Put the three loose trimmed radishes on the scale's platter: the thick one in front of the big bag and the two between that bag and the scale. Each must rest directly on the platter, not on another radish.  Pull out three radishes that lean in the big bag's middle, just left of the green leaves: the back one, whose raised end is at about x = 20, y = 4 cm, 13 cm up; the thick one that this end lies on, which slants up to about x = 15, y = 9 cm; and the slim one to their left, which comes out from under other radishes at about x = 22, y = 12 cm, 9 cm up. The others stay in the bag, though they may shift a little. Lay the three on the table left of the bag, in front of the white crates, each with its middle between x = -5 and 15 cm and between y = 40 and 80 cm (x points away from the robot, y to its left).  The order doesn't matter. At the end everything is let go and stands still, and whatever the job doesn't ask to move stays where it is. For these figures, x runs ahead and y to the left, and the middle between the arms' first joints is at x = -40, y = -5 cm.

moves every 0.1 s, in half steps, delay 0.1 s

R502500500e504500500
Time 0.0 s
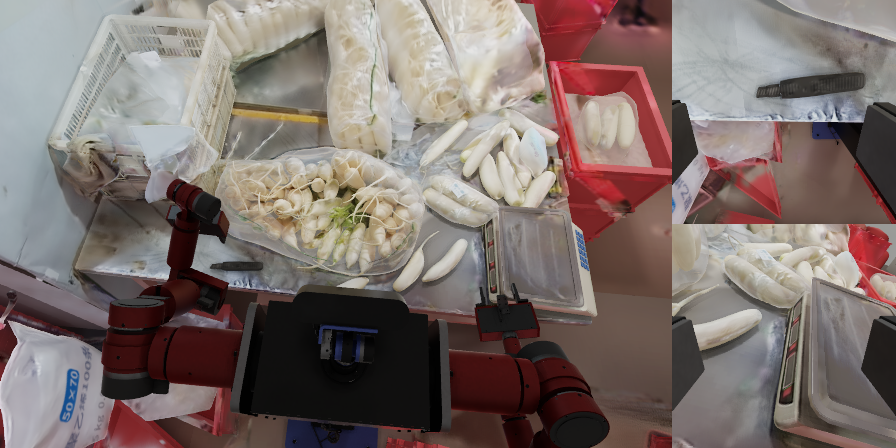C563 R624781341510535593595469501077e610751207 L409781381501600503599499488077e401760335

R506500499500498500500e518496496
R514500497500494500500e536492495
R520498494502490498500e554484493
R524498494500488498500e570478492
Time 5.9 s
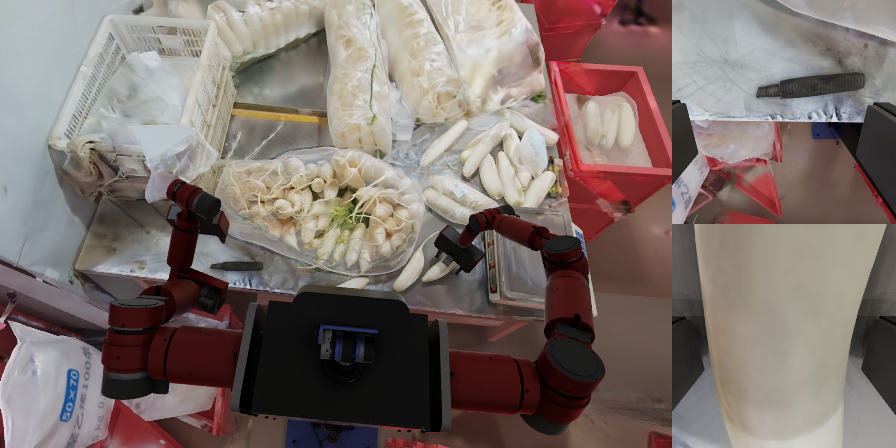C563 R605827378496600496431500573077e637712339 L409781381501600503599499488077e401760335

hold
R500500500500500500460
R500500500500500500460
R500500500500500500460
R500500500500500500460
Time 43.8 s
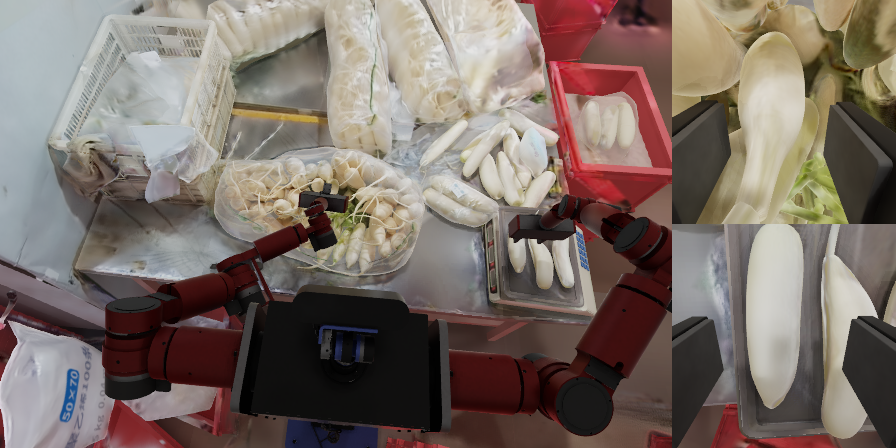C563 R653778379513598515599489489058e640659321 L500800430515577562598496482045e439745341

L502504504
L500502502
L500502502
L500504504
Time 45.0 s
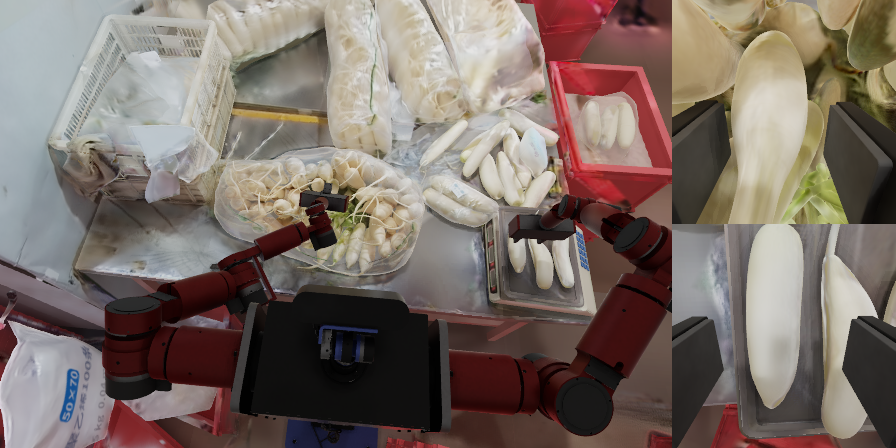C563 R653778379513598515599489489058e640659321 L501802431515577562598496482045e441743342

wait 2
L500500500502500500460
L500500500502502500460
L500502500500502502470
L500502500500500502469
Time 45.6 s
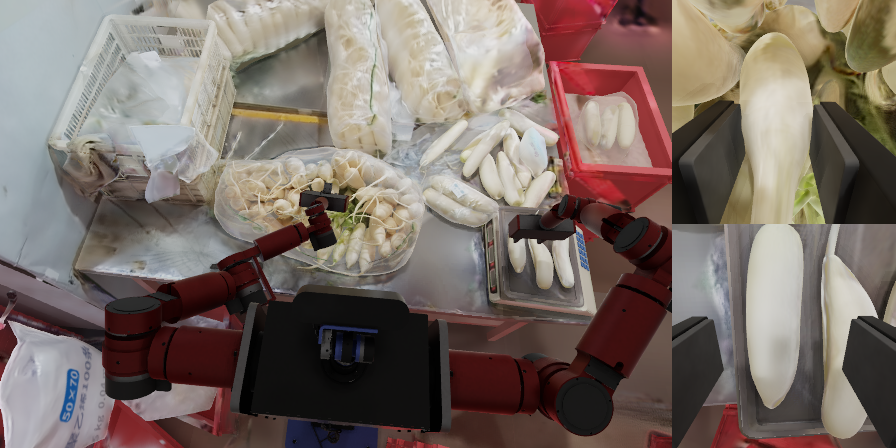C563 R653778379513598515599489489058e640659321 L501802432515577562598496482031e440743342

L500500500500500500469
L499494492
L499488484
L496480474
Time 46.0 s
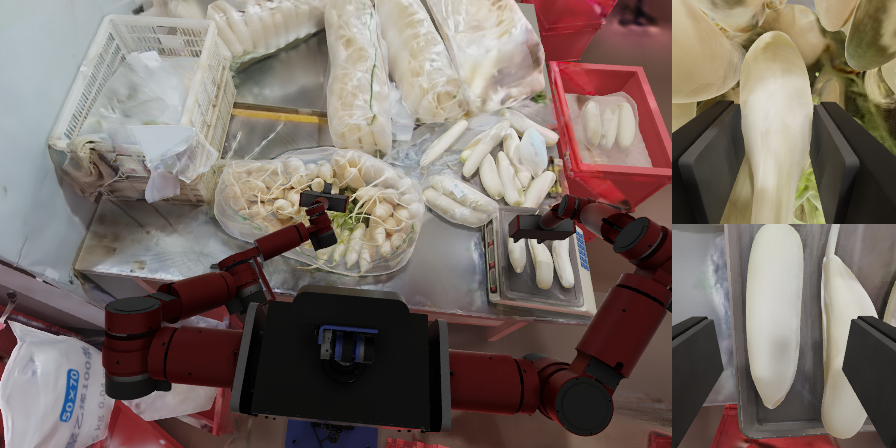C563 R653778379513598515599489489058e640659321 L501801430514577562598496482031e440744341

L495474466
L494462452
L491452443
L492446434
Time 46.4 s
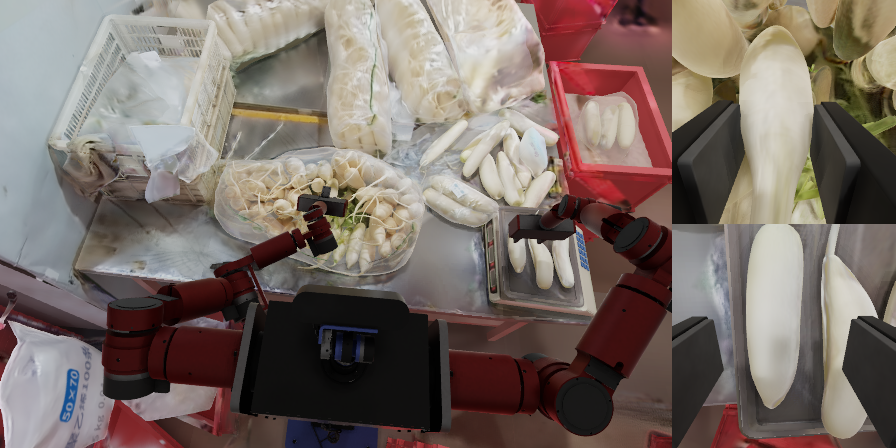C563 R653778379513598515599489489058e640659321 L500795423514577562598496482031e437750339

L492444430
L491440425
L491436421e518528456
L481446450500516498490e503526470
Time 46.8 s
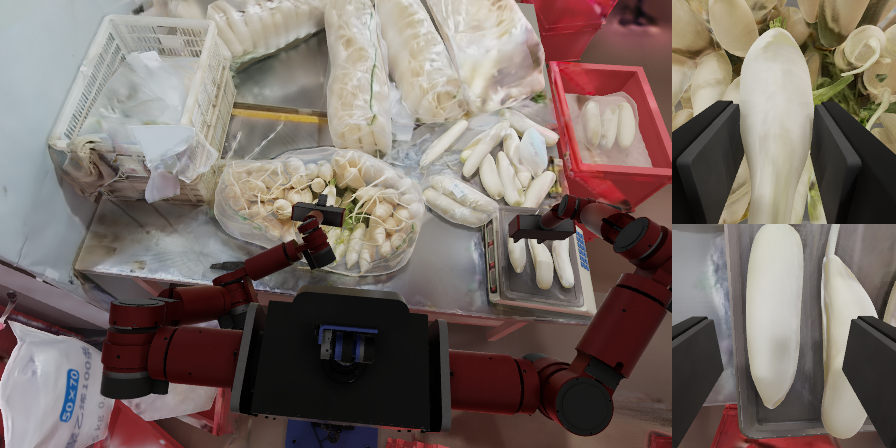C563 R653778379513598515599489489058e640659321 L496781407514577562598497482032e434757334

L476460474496530498490
L463464487496532500490
L463462491498532500490
L461462492498532500490
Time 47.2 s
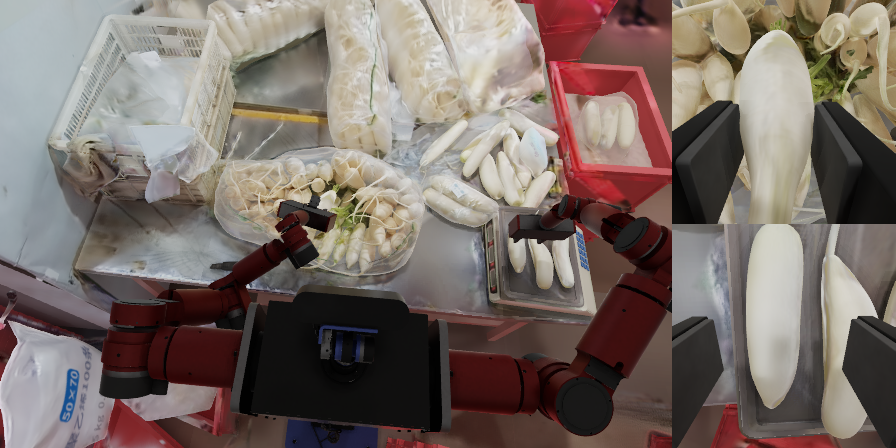C563 R653778379513598515599489489058e640659321 L491772400526579555592496461032e431760332

L461460490498532502490e473496515
L461458492500532502490e477492516
L465460489498532500490
L463460491498530500490
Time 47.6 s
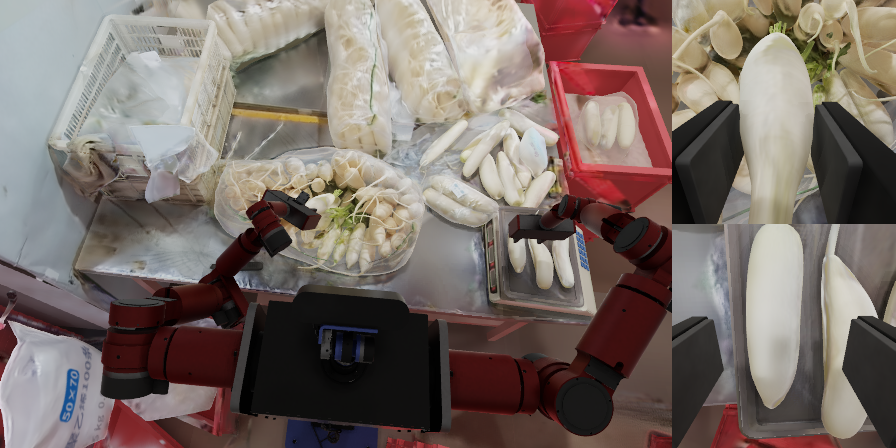C563 R653778379513598515599489489058e640659321 L484765397538581544579496439032e424758336

L463458491498532500490
L461460492498532500490
L461460492498530500490
L461460492498532500490
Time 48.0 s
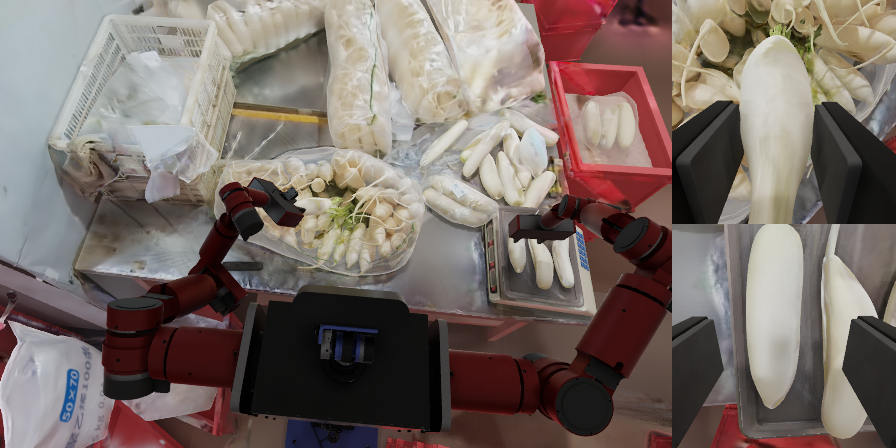C563 R653778379513598515599489489058e640659321 L476757394547583531562494422032e418753342

L461458492500532500490
L459458492500530502490
L461460492498532502490
L478476498500518500490
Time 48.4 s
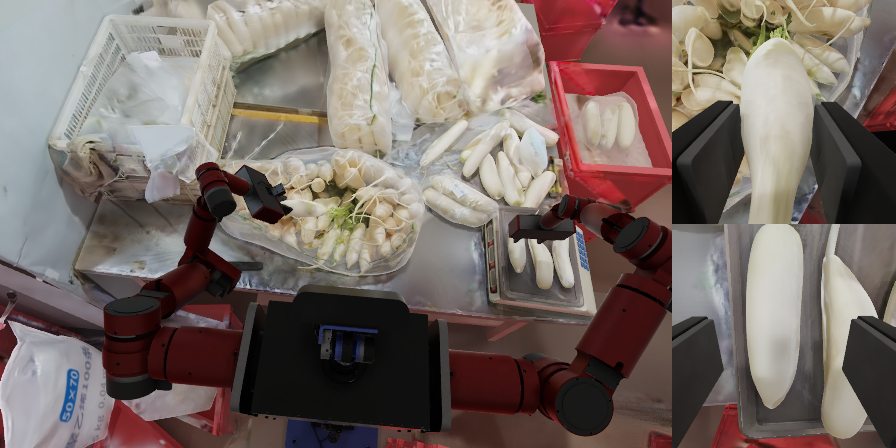C563 R653778379513598515599489489058e640659321 L468749391553583516540493409032e413747348

L492492503
hold
hold
L496506498498500500490e498504498
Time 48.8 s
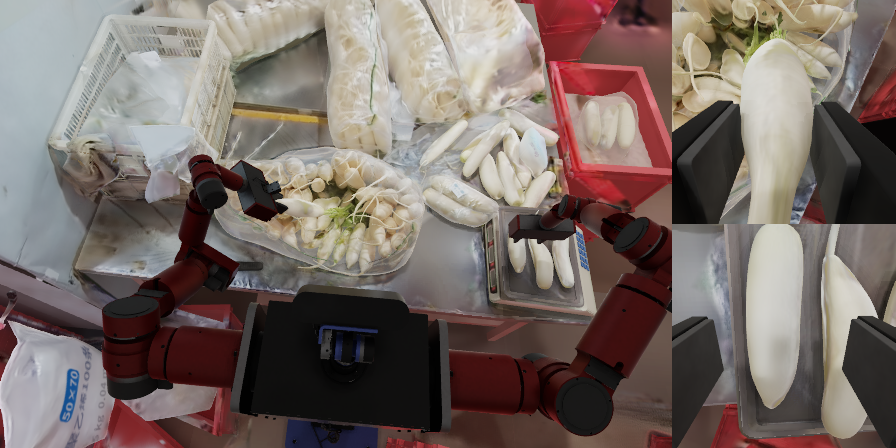C563 R653778379513598515599489489058e640659321 L467747391554583514536493407032e411745349

L493524493493502495490e491518489
L488546481487506487490e483538473
L479566470480510482490e476554458
L472580460478510474490e471566442
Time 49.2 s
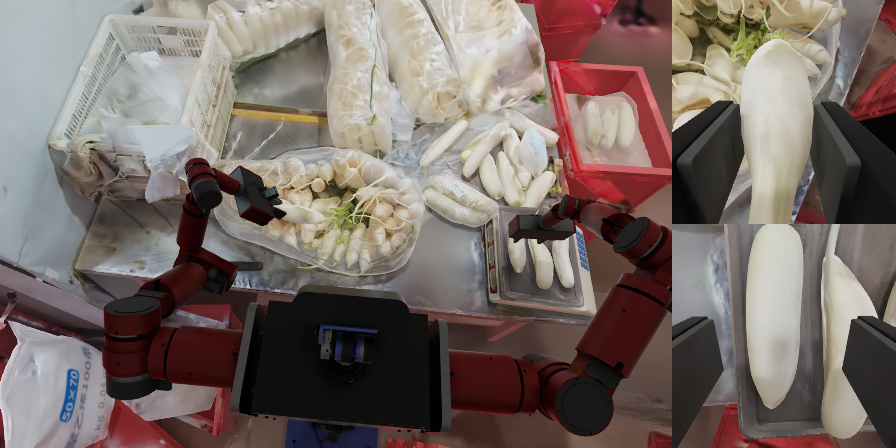C563 R653778379513598515599489489058e640659321 L466752389558581508533486406032e410748347

L464588453477506468490e463574423
L453590446479502464490e459578407
L442590439480496460490e456574392
L430584436486488459490e455568378
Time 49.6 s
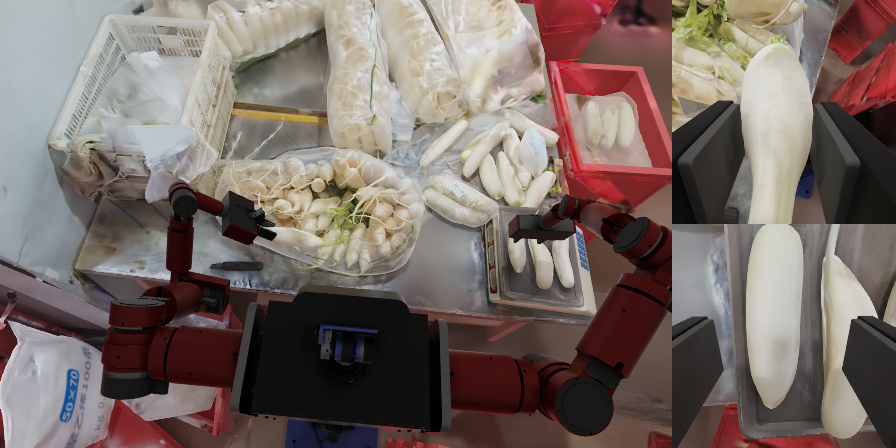C563 R653778379513598515599489489058e640659321 L457770378578561492519463409031e401764329

L416578435492482461490e451556366
L404570435497474464490e453540360
L390560436503468472490e455526358
L379548435510464481490e457510359
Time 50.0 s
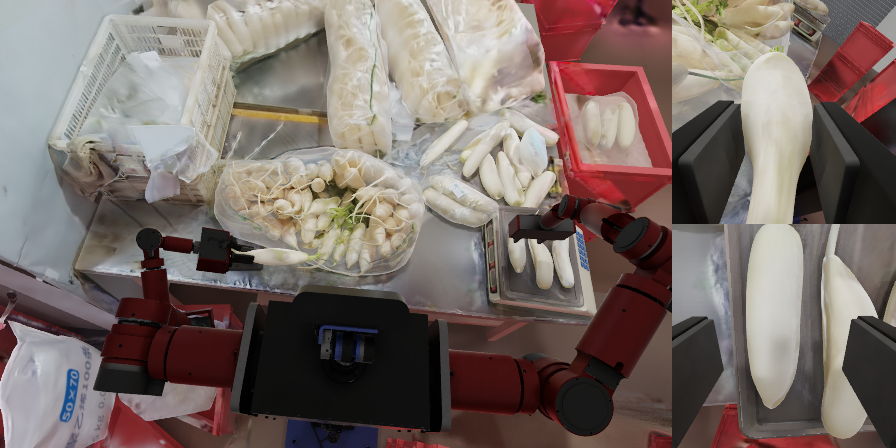C563 R653778379513598515599489489058e640659321 L439784366594535503520456413031e392774301

L376534435513462489490e459496363
L376522435516464497490e462484373
L378512439516466505490e467474387
L388500444517470508490e471470402
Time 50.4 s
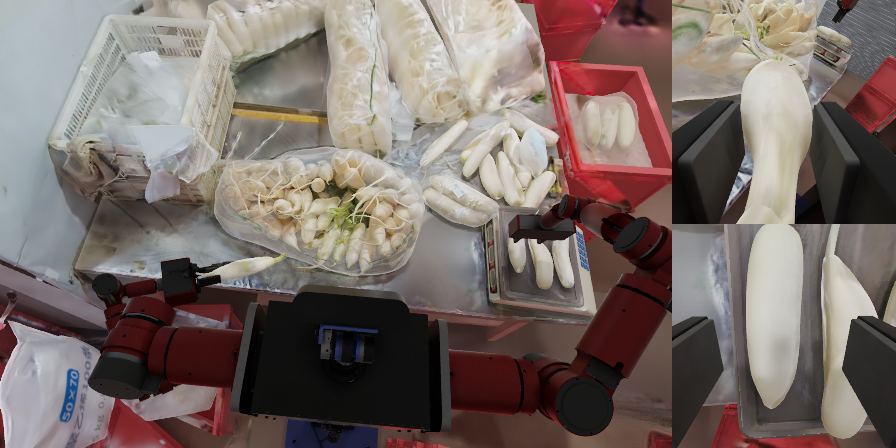C563 R653778379513598515599489489058e640659321 L413789353591525533540464416031e384773275

L403492451517476512490e476468418
L422490459513482513490e480470436
L443490469509488511490e486476453
L468494481505492508490e493486472
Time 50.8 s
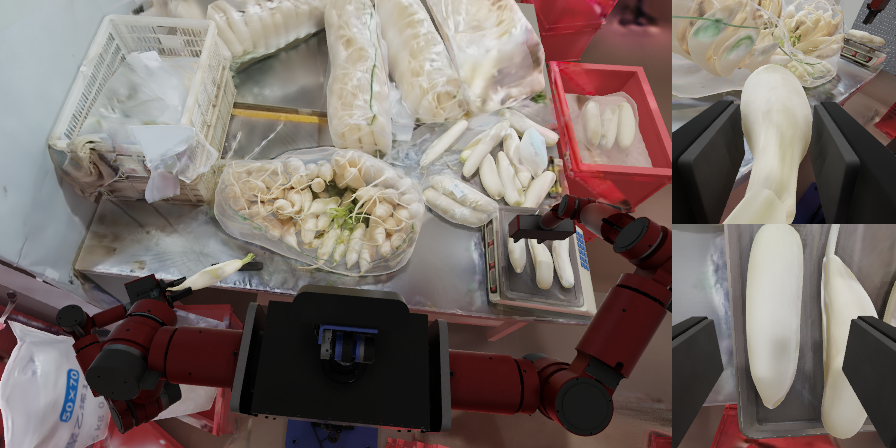C563 R653778379513598515599489489058e640659321 L396788345583526549555477420031e380768259

L489498491e499494488
hold
hold
hold
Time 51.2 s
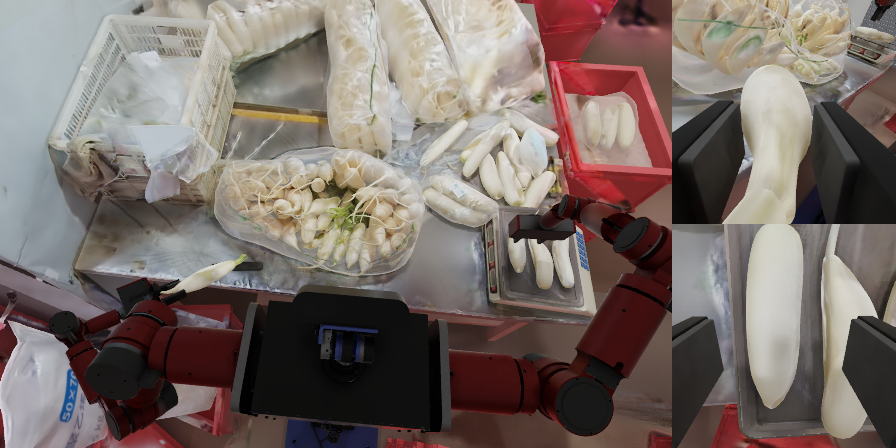C563 R653778379513598515599489489058e640659321 L392787343580527553559480421031e379767257

hold
L482508518500494502490e499504510
L428526565503472510490e501514534
L362542615505446516490e506524562
L312550638506428520490e508528586
L283552630504422520490e509526600
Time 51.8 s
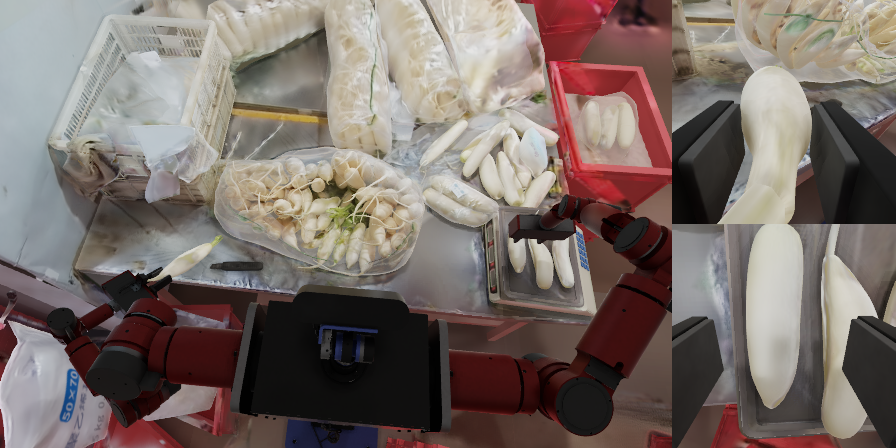C563 R653778379513598515599489489058e640659321 L370795360559533574580488442031e380769265

L285550604501424516490e508518606
L314546573501434512490e509510598
L362538547499450508490e507504580
L422522527498470504490e505500550
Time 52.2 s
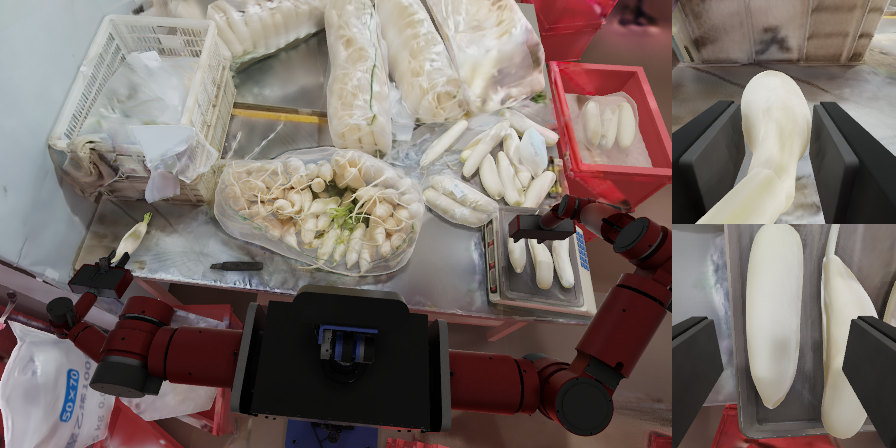C563 R653778379513598515599489489058e640659321 L327806378509538592600499491031e382773284

L473506513500490500490e502500520
L496500502
hold
hold
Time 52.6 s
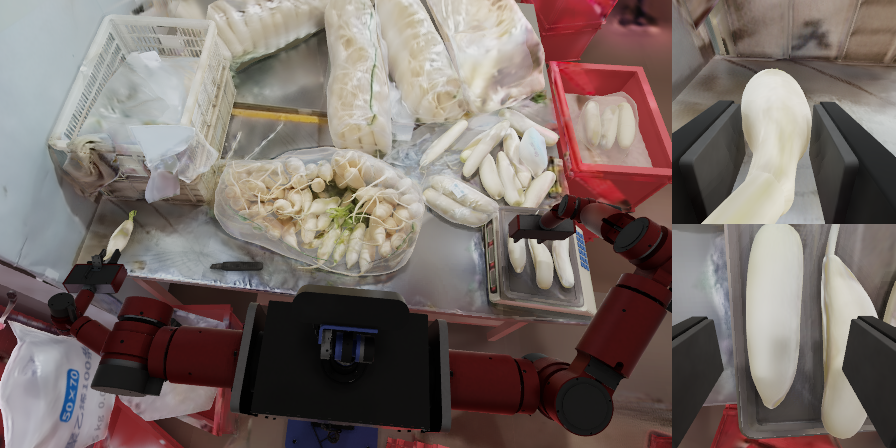C563 R653778379513598515599489489058e640659321 L321808381501538592600500499031e382773289

hold
L500510500
L500520500
L500522500
L500520502
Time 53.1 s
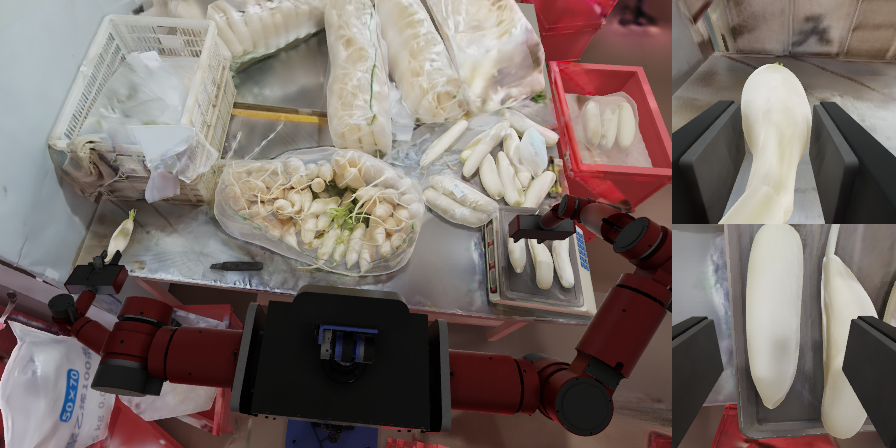C563 R653778379513598515599489489058e640659321 L321811381501538593600500499031e382773290

L500518502
L500514500
L500510500
L500510500
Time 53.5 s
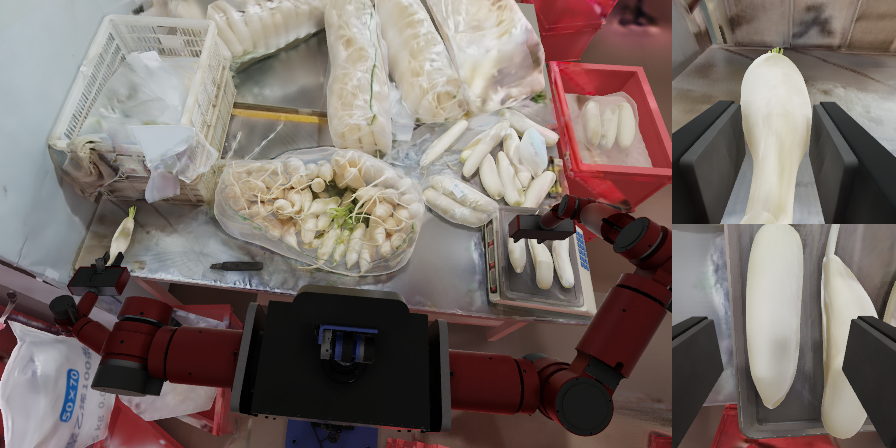C563 R653778379513598515599489489058e640659321 L321814381501538593600500499031e381772290

L500512500502498500490
L500512502
L500510502
L500508500
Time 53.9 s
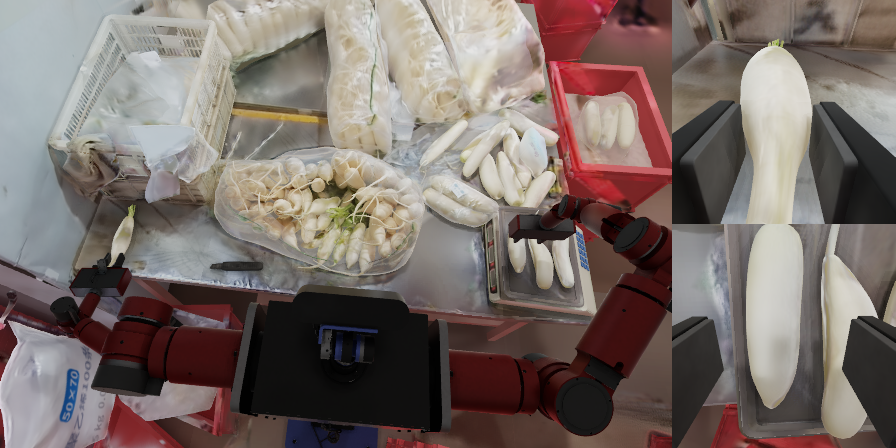C563 R653778379513598515599489489058e640659321 L321816381500537593600500500030e381772291

L500508500
L500508500
L500506500
L500506500
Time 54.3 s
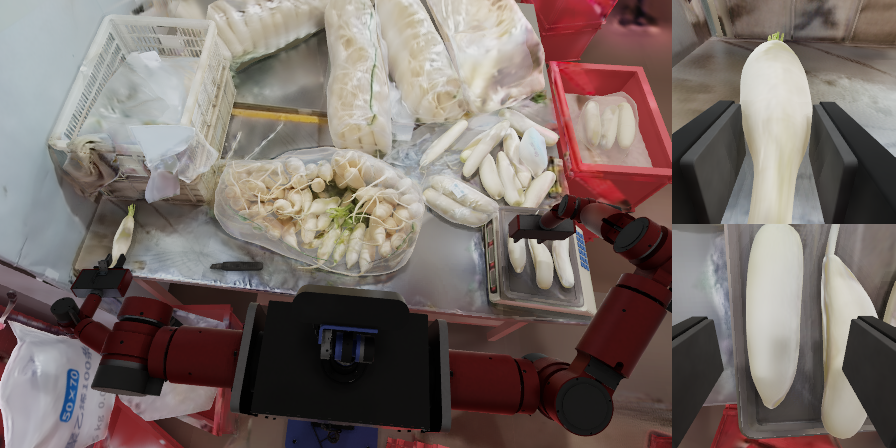C563 R653778379513598515599489489058e640659321 L321818381500537593600500500030e381772291

L500506502
L500504502
L500504500
L500504500
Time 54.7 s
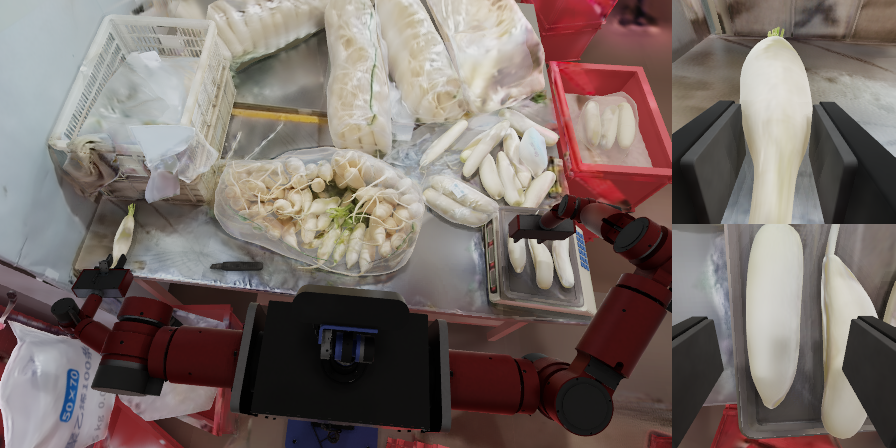C563 R653778379513598515599489489058e640659321 L321819381500537593600500500030e380772292

L500504500
L500504500
L500506500
L500506502
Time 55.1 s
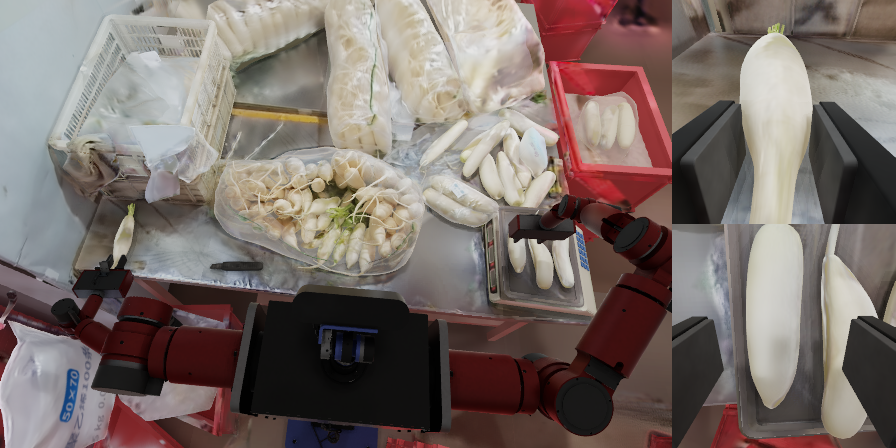C563 R653778379513598515599489489058e640659321 L321820381500537593600500500030e380772292

L500504502
L500504500
hold
hold
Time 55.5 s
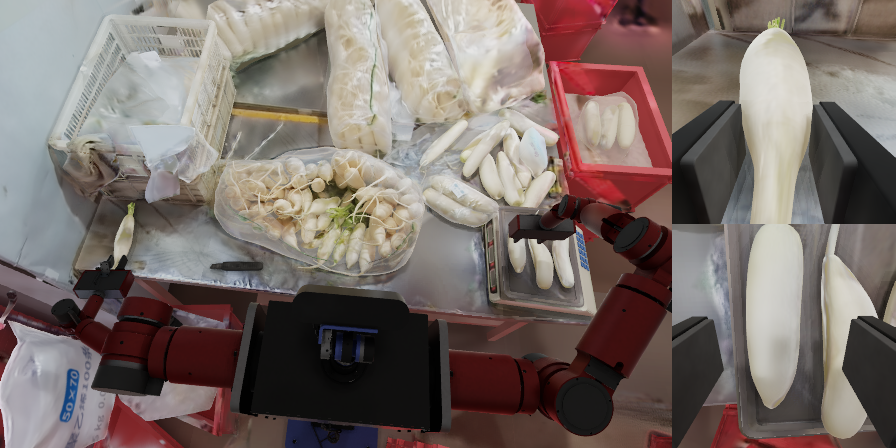C563 R653778379513598515599489489058e640659321 L321821381500537593600500500030e380772292

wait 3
L500500500500500500538
L500500500500500500538
L500500500500500500529
L500500500500500500509
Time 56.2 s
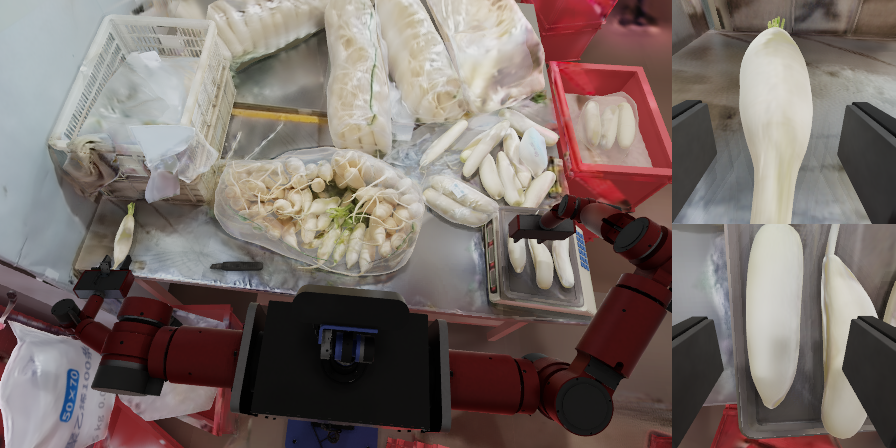C563 R653778379513598515599489489058e640659321 L321821381500537593600500500063e380772292

hold
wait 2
L500464500
L500428500
L518440504488500503500
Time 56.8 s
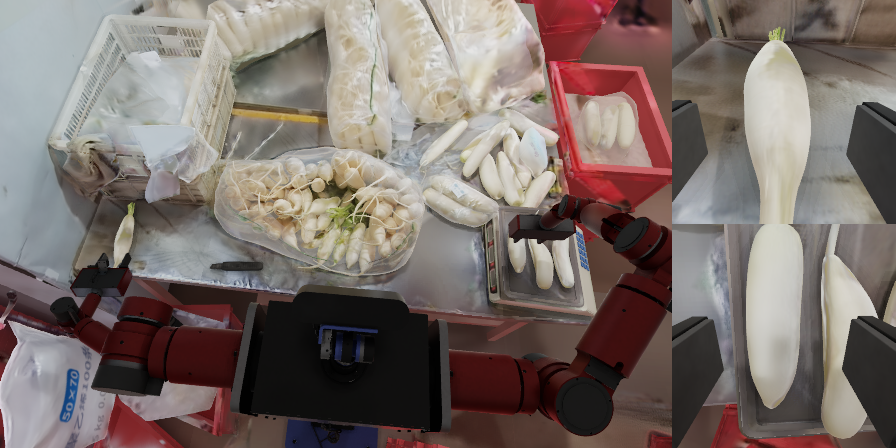C563 R653778379513598515599489489058e640659321 L321815381500537593600499500068e381772291

L537460509476498504500
L545464512472498505500
L543464512472498503500
L541462514474498502500
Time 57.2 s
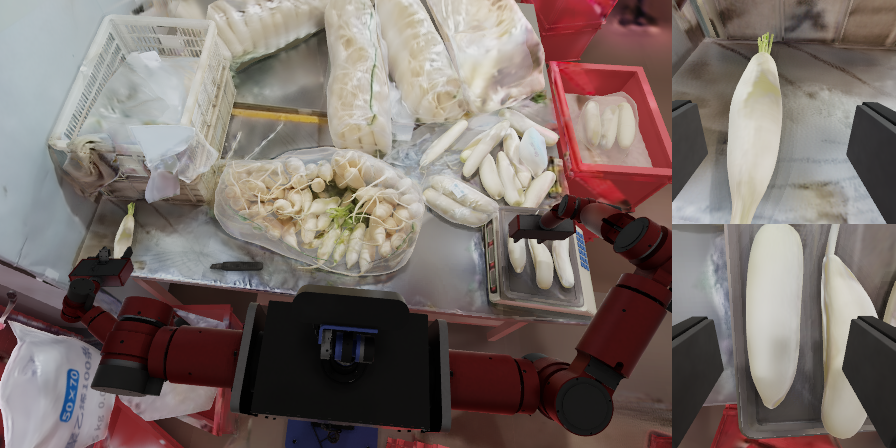C563 R653778379513598515599489489058e640659321 L327806382498553585600502502068e388774290

L541460514474498504500
L541460514474498504500
L542460516474498502500
L525474512486500501500
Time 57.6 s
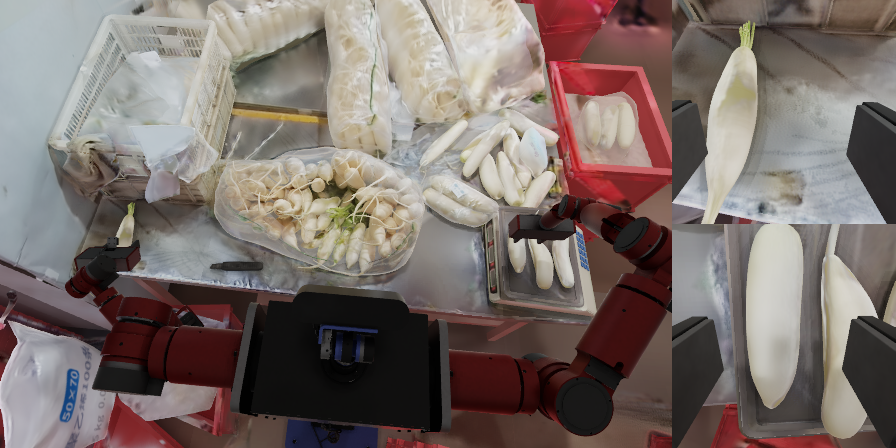C563 R653778379513598515599489489058e640659321 L336799384495570571600504503068e390775296

L507488507
hold
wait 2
L516506505498502498500e509500505
L564522518491508491500e528502522
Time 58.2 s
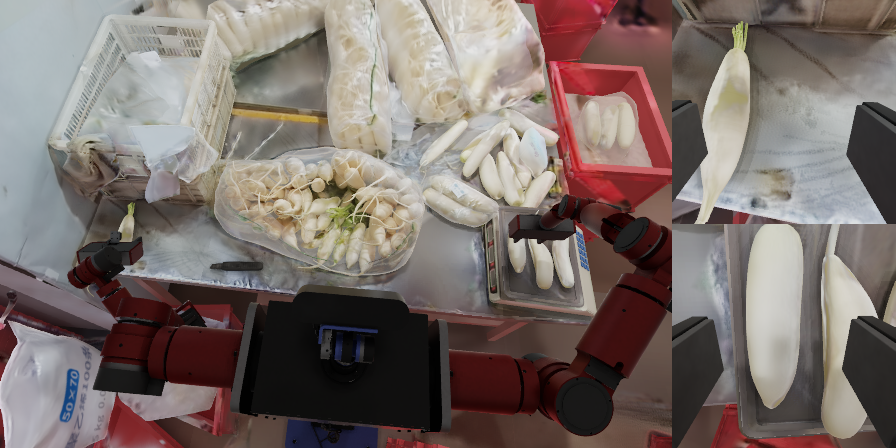C563 R653778379513598515599489489058e640659321 L339797386495572569600505503068e391774300

L626532535482516484500e552500543
L679526546476524480500e574494563
L720502552476532480500e594482578
L740466554476536484500e608468584
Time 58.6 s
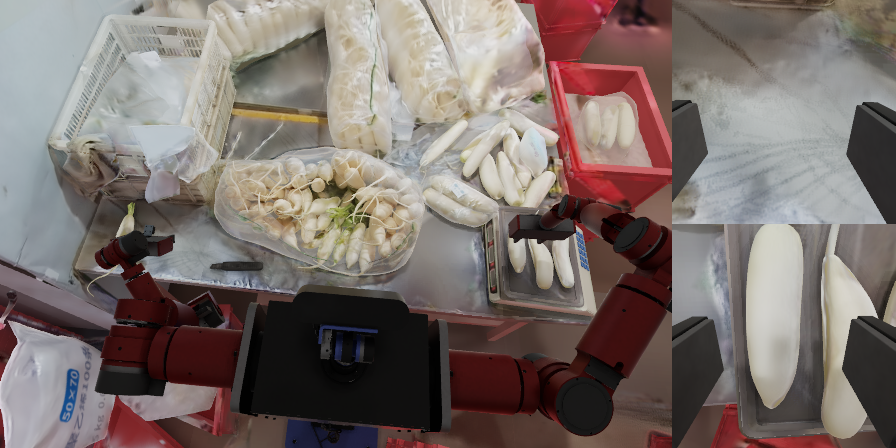C563 R653778379513598515599489489058e640659321 L368802392512582556599493489068e403772310

L741426546479536488500e617450588
L728390533485534493500e618436581
L703366519494530499500e615424568
L667358503498524504500e603420553
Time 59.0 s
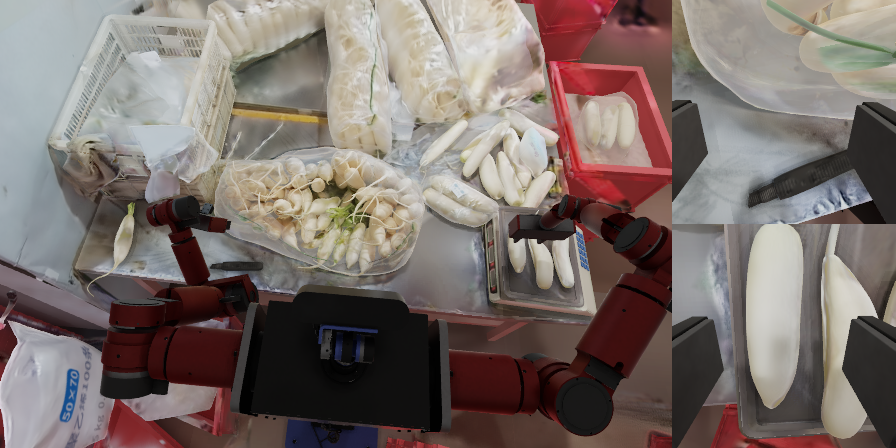C563 R653778379513598515599489489058e640659321 L416786399529588537593484467068e425762327

L632366492502518504500e586424538
L593392489504512504500e564438524
L553432491504506502500e537462513
L522472496e514484505
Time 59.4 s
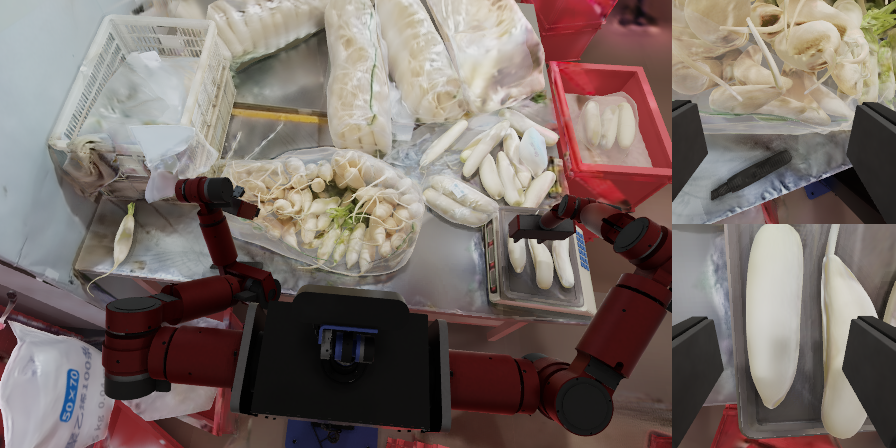C563 R653778379513598515599489489058e640659321 L439762397530589534589487456068e441749334

L506494499
hold
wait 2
L505498508500502502500e498500502
L519494528505504506500e493500507
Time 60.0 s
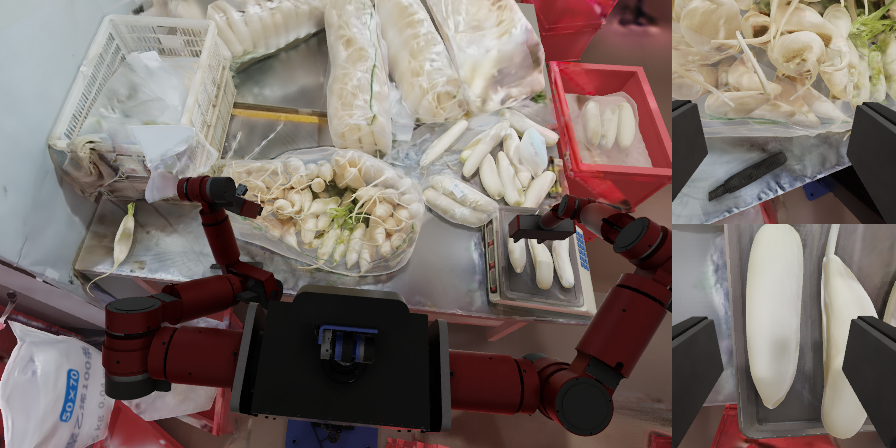C563 R653778379513598515599489489058e640659321 L441760397530589534589487455068e443747335

L541490552511506511500e489502509
L566492566515510515500e483502514
L589498572518514516500e479502516
L607512568518516516500e478500520
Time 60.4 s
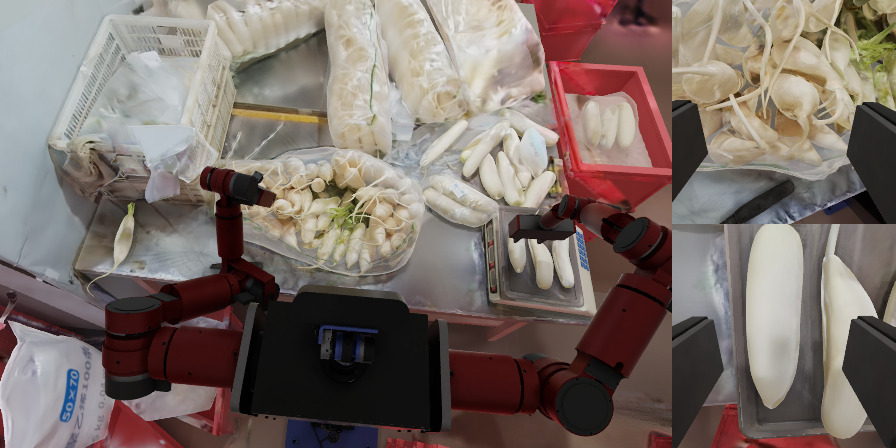C563 R653778379513598515599489489058e640659321 L453758409525587541586499450068e440747337

L618532555516518517500e476498520
L620556539512518519500e476498520
L611582524508516517500e476496520
L593600509505512516500e478498518
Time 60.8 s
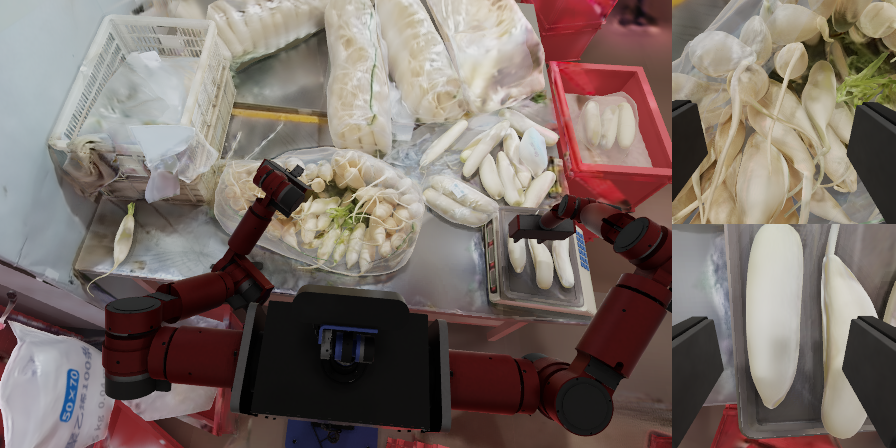C563 R653778379513598515599489489058e640659321 L479766420521585548579514440068e435747341

L568610500503510516500e479498514
L542610494501508514500e481498512
L521600492501504512500e485500509
L507578493501502510500e489500507
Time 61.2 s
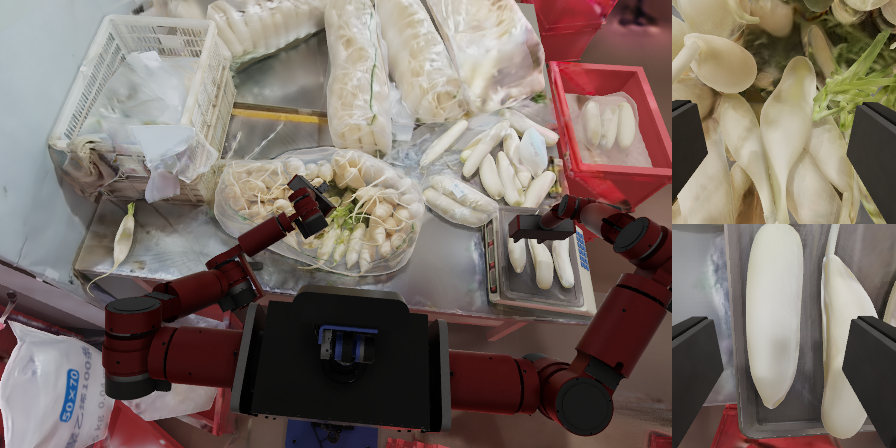C563 R653778379513598515599489489058e640659321 L493788420516586549573523435068e432746344

L500548496e494500505
L496518498e496500500
L498504500
hold
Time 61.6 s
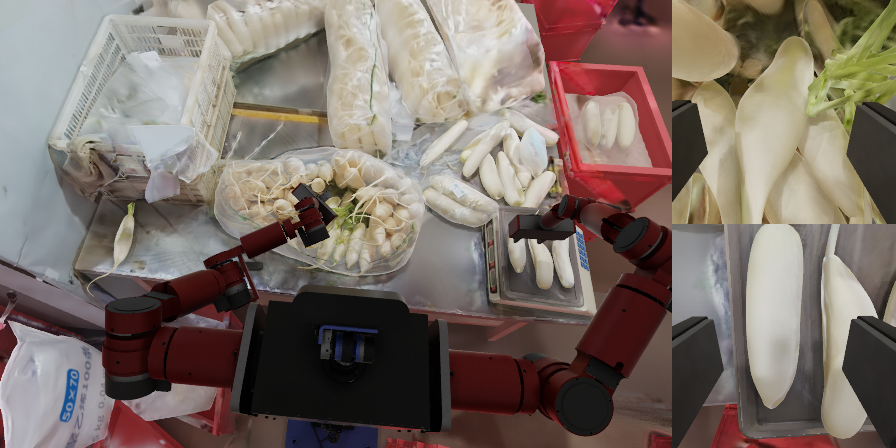C563 R653778379513598515599489489058e640659321 L493797420514586549571526435068e430746345

hold
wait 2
L503510506
L503520510
L503524512
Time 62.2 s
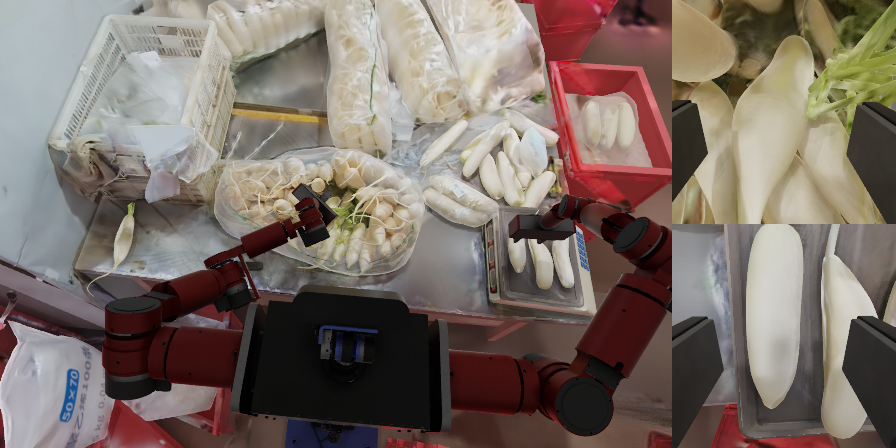C563 R653778379513598515599489489058e640659321 L494798420514586549571526435068e430746345

L503522512498500500500
L501518510e519500490
L501516510e519502490
L507520505
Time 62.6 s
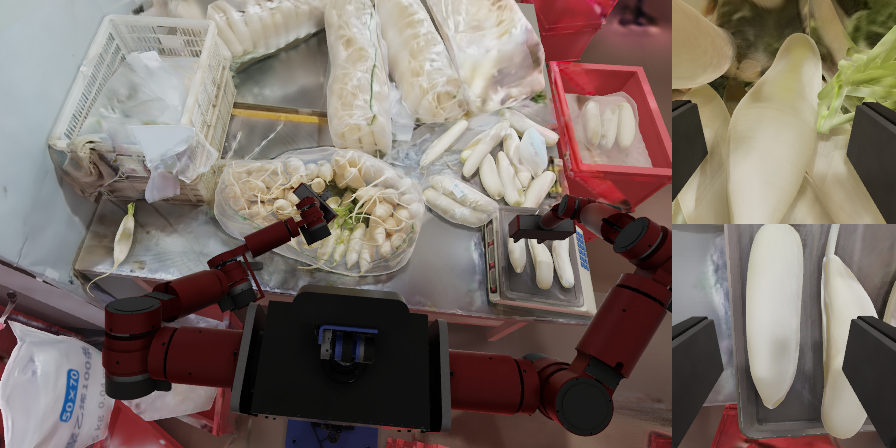C563 R653778379513598515599489489058e640659321 L494803423514586549571525435068e433745344

L503516508
L503512508
L501510506
L501508506
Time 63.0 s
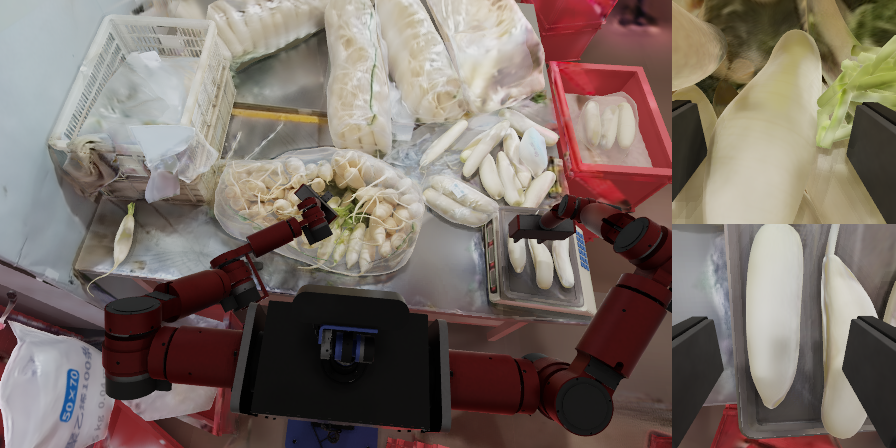C563 R653778379513598515599489489058e640659321 L495806424514586548571525435068e435744344

L501508506
L502508504
L502508504
L502506504
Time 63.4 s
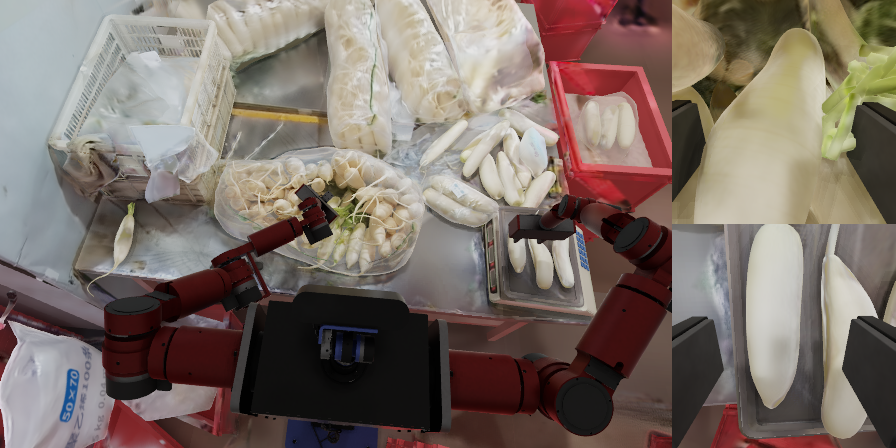C563 R653778379513598515599489489058e640659321 L495808426514586548571525435068e436743344

L500506504
L500506502
L500506502
L500504502
